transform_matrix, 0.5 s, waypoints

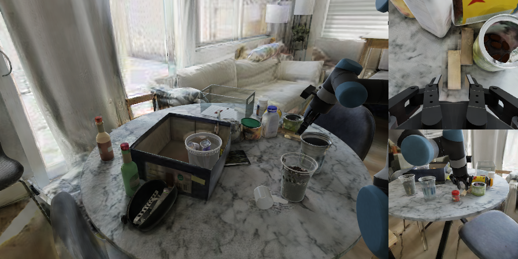R 541 -362 57, 36 9 -93, 23 -97 0, 36. Camera 107 520 520, 71 -53 -46, -61 -79 -3
matrix: 0.903 0.231 0.361 0.541 0.215 -0.973 0.085 -0.362 0.371 0.000 -0.929 0.057; gripper: 0.036

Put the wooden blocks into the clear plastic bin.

matrix: 0.903 0.232 0.361 0.548 0.215 -0.973 0.089 -0.361 0.371 -0.003 -0.928 0.027
